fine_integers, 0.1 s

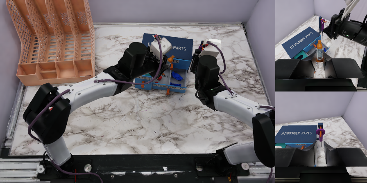R 402 -238 174, 97 -17 -18, -18 -98 0, 27. L 348 -88 211, 54 -80 -26, -83 -55 0, 21. Camera -178 32 917, 50 -1 -87, -2 -100 1
40189,-23850,17411,23211,-2054,19338,2686,34756,-8795,21059,18681,-9963,14317,2068

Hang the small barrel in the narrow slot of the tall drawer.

38656,-23919,16959,23304,-2269,19050,2716,34763,-8803,21053,18685,-9965,14310,32
